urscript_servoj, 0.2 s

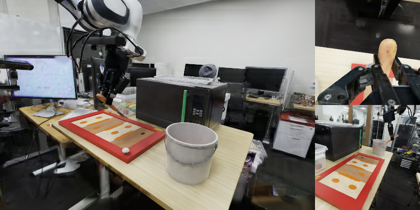R joints -13 -5 -4 -124 -7 99 -17, 389 -150 223, -39 -2 -92, -6 100 0, 23. Camera 74 -554 354, 81 52 -27, 55 -83 5
servoj([-0.2297, -0.0868, -0.0656, -2.1710, -0.1154, 1.7237, -0.3012])
rq_move(187)

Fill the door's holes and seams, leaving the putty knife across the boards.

servoj([-0.2758, 0.0853, -0.1125, -1.8915, -0.2149, 1.5727, -0.4758])
rq_move(254)
